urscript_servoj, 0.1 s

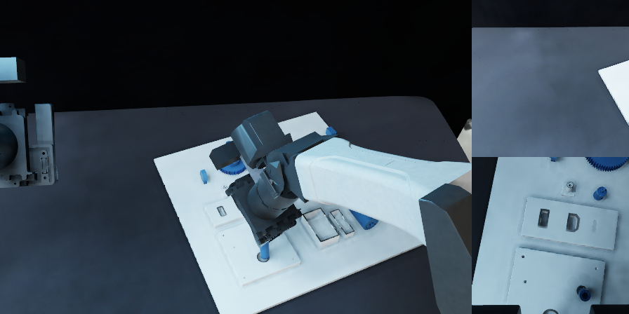R joints 27 96 64 -34 0 0, 310 -92 61, 37 18 -91, 46 -89 1, 13. L joints -1 74 72 -42 1 0, 338 243 220, 72 -3 -69, -3 -100 0, 74. Camera -119 3 709, 69 -8 -72, -10 -99 1
servoj([0.4726, 1.6681, 1.1228, -0.5981, 0.0011, -0.0029]) # right
rq_move(210) # right
servoj([-0.0115, 1.2870, 1.2582, -0.7323, 0.0180, 0.0086]) # left
rq_move(0) # left

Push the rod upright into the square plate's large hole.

servoj([0.4713, 1.6730, 1.1157, -0.5917, -0.0080, -0.0040]) # right
rq_move(255) # right
